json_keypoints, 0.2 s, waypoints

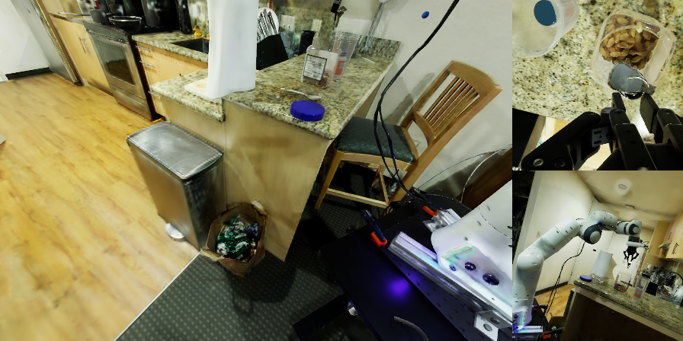R 745 -54 267, 20 -1 -98, -64 76 -14, 23. Camera 22 617 310, 65 -36 -67, -43 -90 7
{"arm": {"points": [720.3, -52.9, 384.1, 758.1, -70.1, 269.5, 731.0, -37.6, 263.7]}}

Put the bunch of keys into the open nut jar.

{"arm": {"points": [719.3, -51.1, 384.5, 749.9, -60.6, 268.5, 737.2, -45.4, 265.6]}}
